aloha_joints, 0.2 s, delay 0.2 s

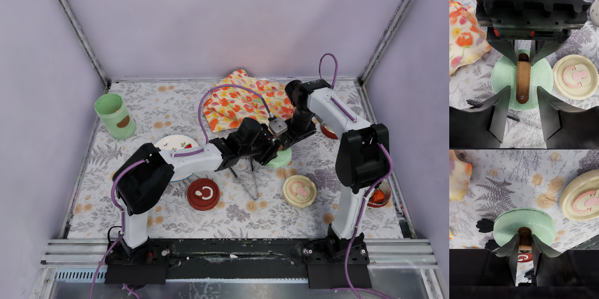R joints 15 112 94 -73 0 77, 338 -175 117, 0 1 -100, -88 -48 0, 20. L joints -51 110 71 9 10 2, 311 -125 127, 41 -77 -49, -87 -49 3, 40. Camera -176 19 937, 52 2 -86, 0 -100 -2
[-0.899, 1.911, 1.242, 0.154, 0.169, 0.032, 0.46, 0.270, 1.951, 1.643, -1.269, -0.005, 1.339, 0.23]

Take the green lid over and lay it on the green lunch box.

[-0.901, 1.954, 1.274, 0.176, 0.161, 0.030, 0.46, 0.270, 1.951, 1.643, -1.269, -0.005, 1.339, 0.00]
